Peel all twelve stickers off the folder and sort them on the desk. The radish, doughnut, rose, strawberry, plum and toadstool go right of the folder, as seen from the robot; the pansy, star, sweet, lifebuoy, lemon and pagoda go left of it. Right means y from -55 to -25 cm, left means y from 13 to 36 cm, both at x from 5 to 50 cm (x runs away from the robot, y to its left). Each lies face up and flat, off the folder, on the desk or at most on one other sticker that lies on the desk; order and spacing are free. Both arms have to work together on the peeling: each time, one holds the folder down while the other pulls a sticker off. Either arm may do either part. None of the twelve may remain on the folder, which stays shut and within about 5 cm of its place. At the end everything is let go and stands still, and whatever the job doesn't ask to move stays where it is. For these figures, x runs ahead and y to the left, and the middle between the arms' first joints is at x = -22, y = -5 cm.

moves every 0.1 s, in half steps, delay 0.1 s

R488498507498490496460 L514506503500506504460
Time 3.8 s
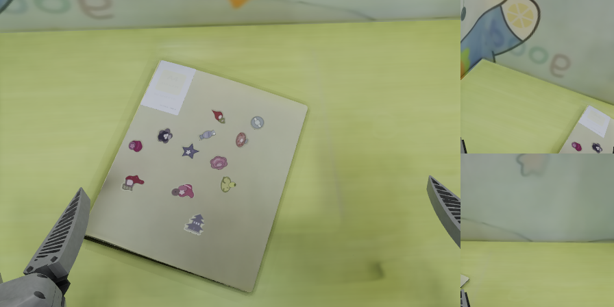C559 R576662342495537593600497507119e566621181 L445668334494540592593469519119e470620174

R475498517498482492460 L528512508500512506460
R458492528499472490460 L545520513501522512460e418508495
R450490533497466488460 L557524517503530516460e398512500
R444488535499464486464 L565530518503536518460
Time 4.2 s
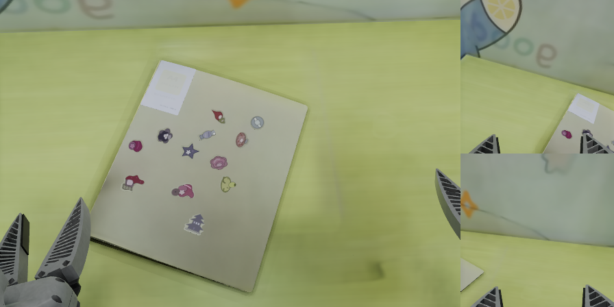C559 R570662346482541589597491524042e575629187 L452673336504540591597476507043e461622174

R442488537499462484489 L565530520503536520460
R444490535499462484500 L561532520503536520474
R444490537499464484500 L563532520503536520494
R444490537499464482500 L557536519505534520500
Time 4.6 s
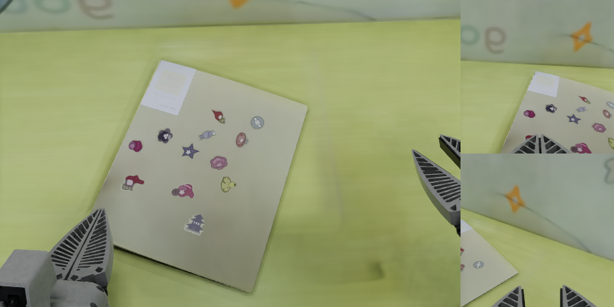C559 R558661353463545581585482549029e592643204 L465681339521542589598489482000e446627179

R446490537501464480500e601530622 L557538517505534518500
R446490535501464480500e597514624 L539536512503526514500
R446494533501464478500 L525530512502516508500
R444494535501466478500 L514514507502508504500
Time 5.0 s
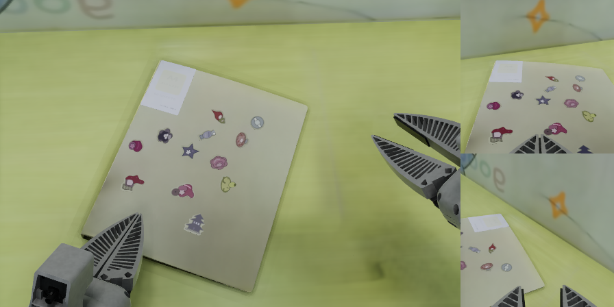C559 R547660359450551570567472568029e610648228 L473689341532543584594498465000e437631185

R444494535501466478500 L506500504
R446492535503466478500 L502496502
R448492535503468476500 L502496502
R448492535504468474500 L502496502
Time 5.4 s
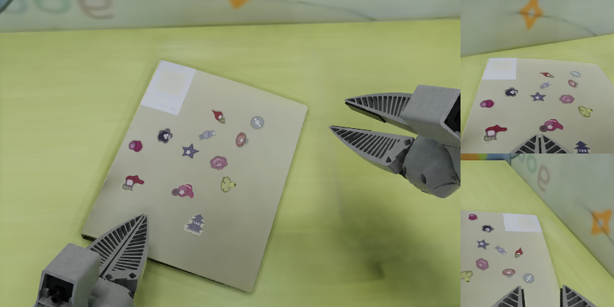C559 R534662363443560556544464582029e621643254 L473690341533543584593499464000e435632186

R452488539506468474500
R456486541506470474500
R453484543506472474500
R455480547508474474500
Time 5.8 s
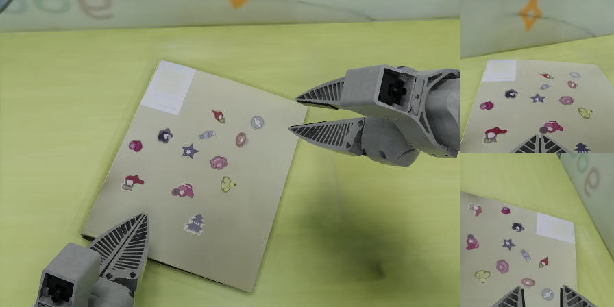C559 R521666366442571541516461591029e624634279 L473689341533543584593499464000e435632186

R457474550510474475500
R457476546510474473500
R454478541508474474500
R454482537506474474500
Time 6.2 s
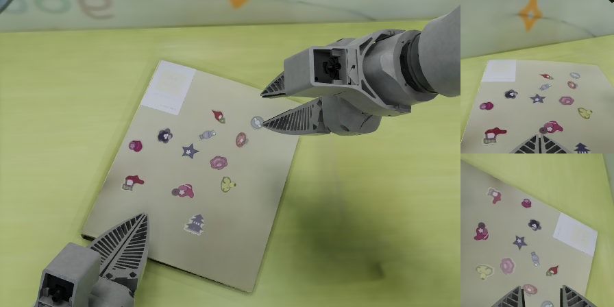C559 R513667371451581532490459591029e618624301 L473689341533543584593499464000e435632186

R454488531506472474500
R458492528504472474500
R463500524502472472500e448426575
R469504520502472474500e450420567
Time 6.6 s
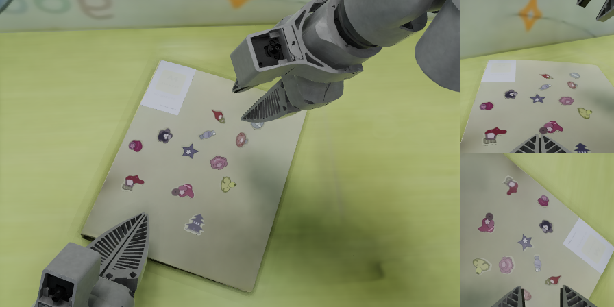C559 R507670374461589523468463587029e608616315 L473689341533543584593499464000e435632186

R474496527503472476500
R481508519500472474500
R487518515498470474500
R495520514497468478500e456448529
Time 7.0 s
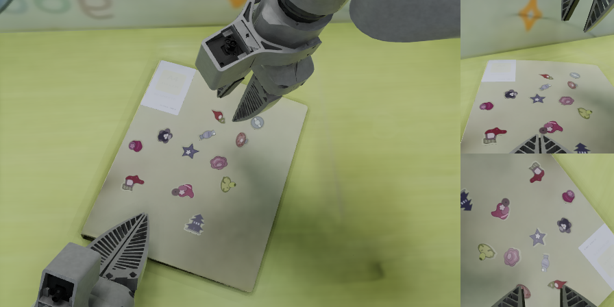C559 R503675377477596514442475578029e597604325 L473689341533543584593499464000e435632186

R501524514499466480500e465448524
R505512522503470484500
R507512514501476488500
R512516509501480490500
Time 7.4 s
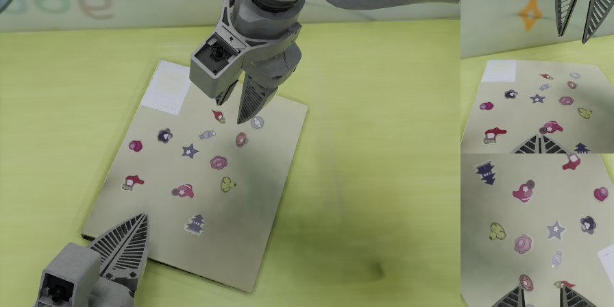C559 R504679379485598510426483565029e591597329 L473689341533543584593499464000e435632186

R510514507500484494500e494464508
R508510504500488496500e498456508
R503492516504492498500
R503498510502492498500
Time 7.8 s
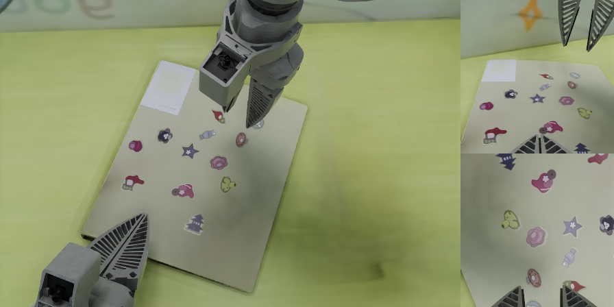C559 R506682380489599508419486557029e590592330 L473689341533543584593499464000e435632186

R508508504500492496500
R508508506500490496500e494466506
R508506504500492496500e496458506
R497488512
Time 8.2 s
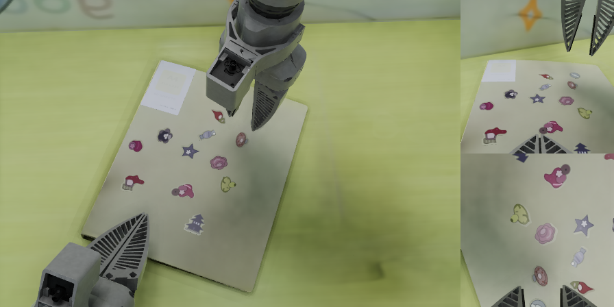C559 R508685380491599507416489553029e589590331 L473689341533543584593499464000e435632186

R496492506
hold
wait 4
R502518500 L498512502
R502536500498500500500 L496524504
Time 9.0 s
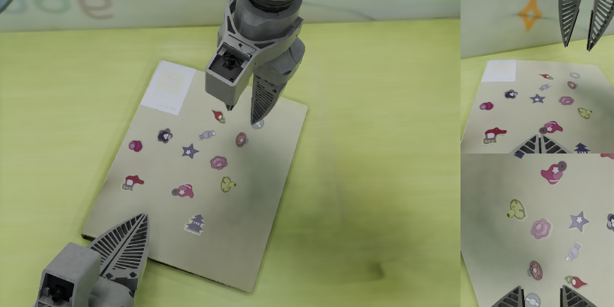C559 R508684381491599508415488552029e588587331 L473690341533543584593499464000e435632186

R502552498496500500500 L496534504
R502556500496500500500e486512501 L496534504
R502550500496498500500e484506501 L496528504
R496528502 L498520504
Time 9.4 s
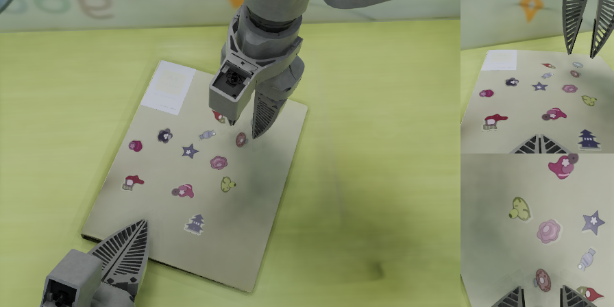C559 R508695381491599505415490552029e586591331 L472697342533543584593499464000e435634188

R496522502 L500516502
R500526498498500500500 L500514502
R500524498 L498512502
R500520498e490498501 L498510502
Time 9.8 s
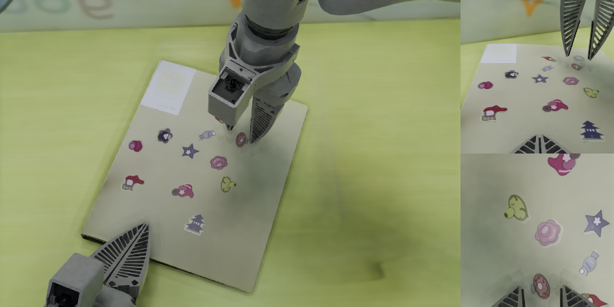C559 R508698382490599504415490552029e585592331 L472700342533543584593499464000e435635189

R502514498e490490503 L498506500
L500506500
R498496504 L500508500
L498508500
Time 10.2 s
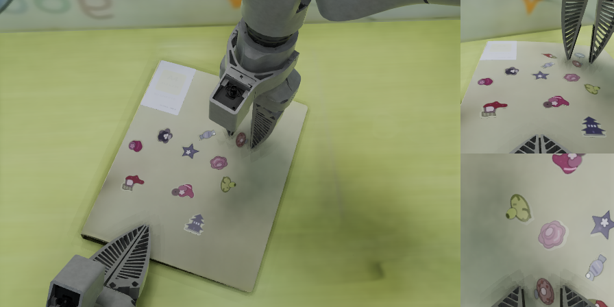C559 R508700381491599504415490552029e584591331 L473701342533543584593499464000e435635189

L498508500
L498508500
L498508502
Re492488502 L498508500
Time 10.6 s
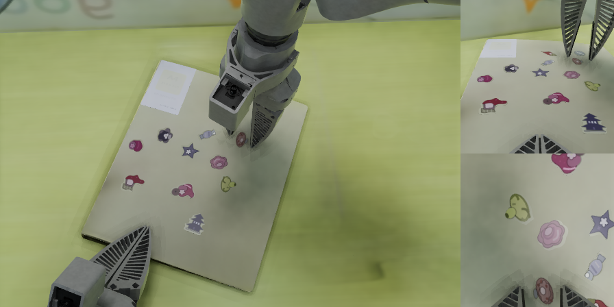C559 R508700382491599504415490552029e584591331 L473702343533542584593499464000e435635189

Re492488502 L498508498
R498496504 L498506498
L498506498
L498506498
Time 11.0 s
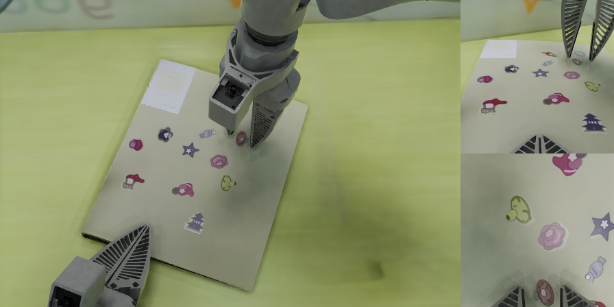C559 R508700382491599504415490552029e583590332 L473702343533542585593499464000e435636190

L498506498
L498506498
L498506498
L498506498
L498506498
L498506498
L498506498
L498506498
R504496494 L498504498
R507494486 L498504498
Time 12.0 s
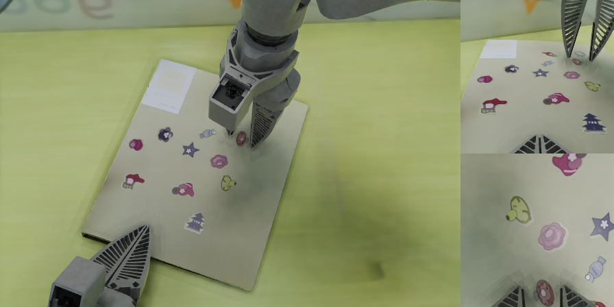C559 R508700381491599504415490551029e584589332 L473702343533542585593499464000e435636189

R511498487 L503504490
R511502491 L505504484
R508502494 L507504482
R504500498 L505504484
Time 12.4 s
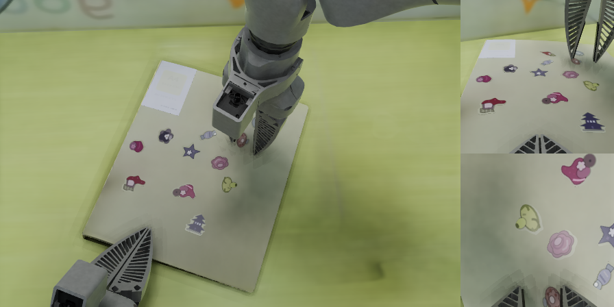C559 R509700378491599504415490551029e586588331 L473702341533542584593500464000e436635188

L505504486
R504500504 L505504486
R504500504 L505504486
R504500502e494490502 L503504490
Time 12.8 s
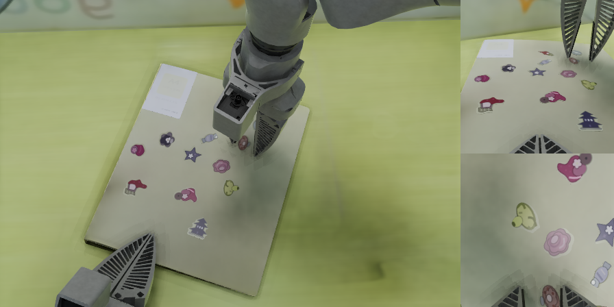C559 R509700378491599504415490552029e586588331 L474702339533542584593500464000e436634187

R502500502e494490502 L498502496
R496496502
hold
L498502498
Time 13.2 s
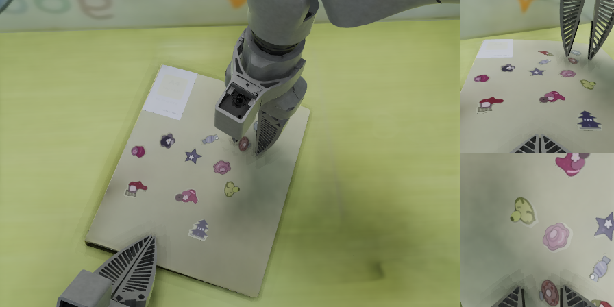C559 R510700378491599504415490552029e586587331 L475702339533542584593500464000e436633187

L498502498
hold
hold
hold
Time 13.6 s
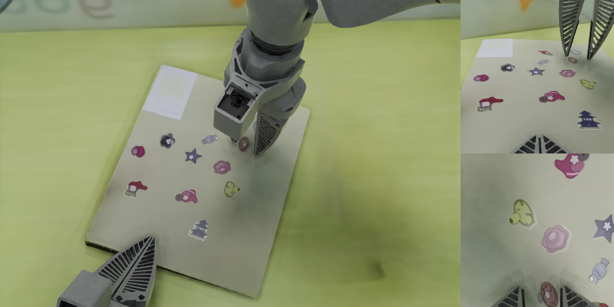C559 R509700378491599504415490552029e586587331 L475702339533542584593499464000e436633187

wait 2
R498504504
R498508508
R496512506
R496512504
R498510502
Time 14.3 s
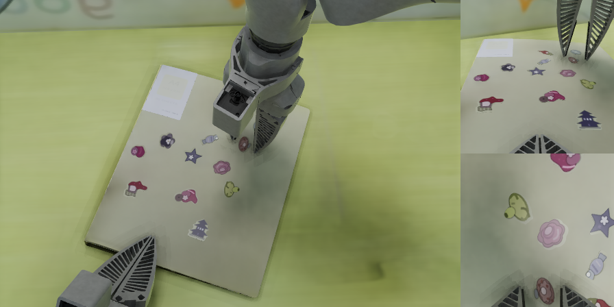C559 R509701380491599504415490552029e585588332 L474702339533542584593499464000e436633187

R498510500
R498510498
R500510498
R502508500
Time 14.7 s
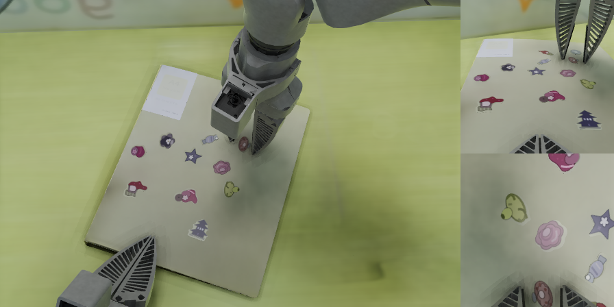C559 R508702380490599504415490552029e584588332 L474702339533542584593499464000e436633187

R502506500
R502506500
R502506500
R502506500
R502506500
R502506500
R502506500
R502506500
R504506500
R504506500
R502506500
R502506500
R504504500 L500502500500500500507
R502502500
R502502500498500500495
R502504500498500500495
R502504500500500498493
R500502498500500498493
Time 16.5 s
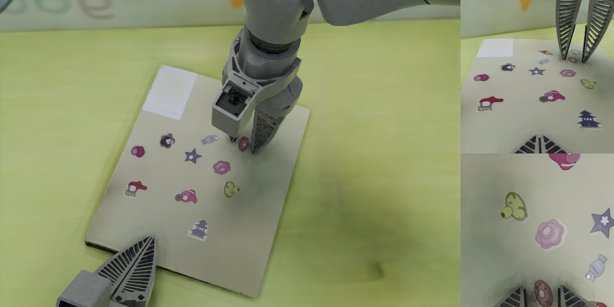C559 R508703380491599504415490552025e584589332 L474702339533542584593499464000e436633187

R500502498500500500493
R504502500500500500493
R502500500500500500495
R502500500500500500493
